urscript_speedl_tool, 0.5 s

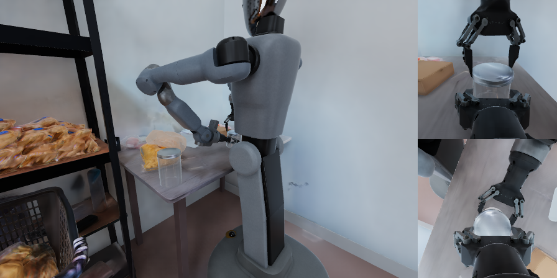R 162 305 1099, 1 100 0, -93 1 37, 94. L 162 355 1102, 67 33 67, 71 0 -71, 87. Camera 397, 0 30 95, 100 0 0

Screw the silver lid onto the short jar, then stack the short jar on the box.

speedl(in_tool([0.000, 0.000, 0.000, 0.00, 0.00, 0.00]), a=5) # right
rq_move(70) # right
speedl(in_tool([0.000, 0.001, 0.000, 0.00, 0.01, 0.00]), a=5) # left
rq_move(0) # left
